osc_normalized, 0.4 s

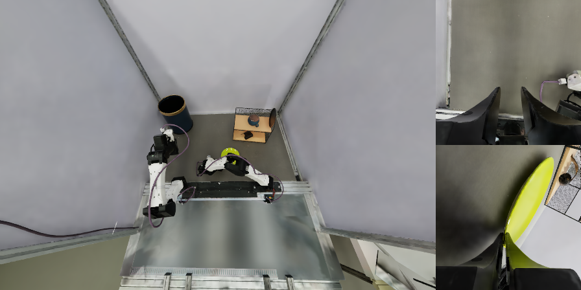R 192 -13 17, 67 -46 -59, 53 -27 81, 5. L 209 330 247, 70 7 -71, 9 -100 -1, 32. Camera -171 8 962, 49 4 -87, 0 -100 -4

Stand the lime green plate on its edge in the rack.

[0.045, -0.048, 0.333, 0.256, -0.091, -0.022, 1.00, 0.000, 0.000, 0.000, 0.000, 0.000, 0.000, 0.29]
